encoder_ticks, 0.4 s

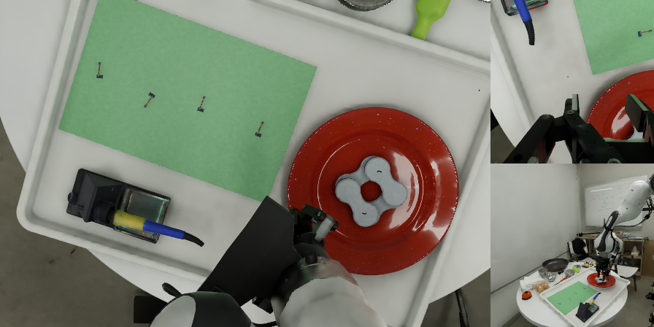R joints 6 28 -12 -131 47 159 77, 524 -63 115, 12 17 -98, 82 -57 0, 55. Camera 725 -34 855, -15 2 -99, 2 -100 -3
2115,2371,1914,559,2584,3853,2927,55

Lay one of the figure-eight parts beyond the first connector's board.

2170,2468,1754,658,2460,3785,3158,55
